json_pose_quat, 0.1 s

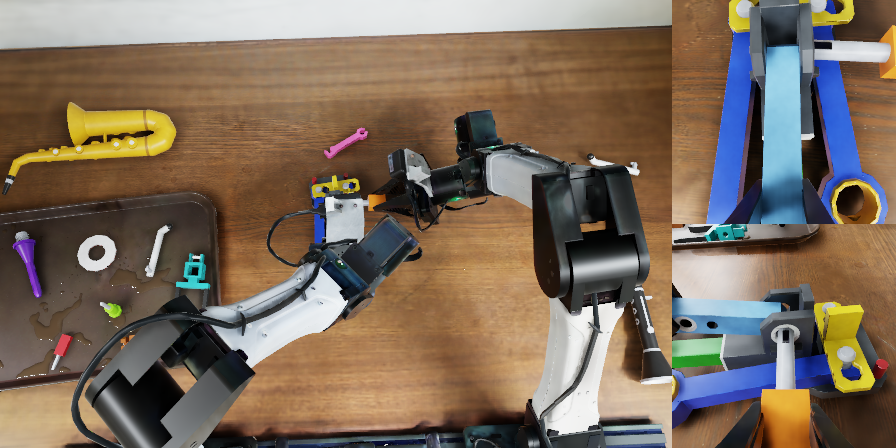R 390 -53 49, -1 92 -39, 100 0 -3, 22. L 309 15 59, 58 5 -81, 7 -100 -1, 17. Camera 27 35 890, 36 -1 -93, -4 -100 0
{"right": {"position": [0.390, -0.053, 0.049], "rotation": [0.400, -0.596, -0.583, -0.381], "gripper": 0.022}, "left": {"position": [0.309, 0.015, 0.059], "rotation": [0.015, -0.951, -0.032, -0.306], "gripper": 0.017}}

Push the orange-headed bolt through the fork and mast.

{"right": {"position": [0.388, -0.051, 0.049], "rotation": [0.398, -0.597, -0.583, -0.382], "gripper": 0.009}, "left": {"position": [0.314, 0.016, 0.060], "rotation": [0.017, -0.951, -0.040, -0.306], "gripper": 0.002}}
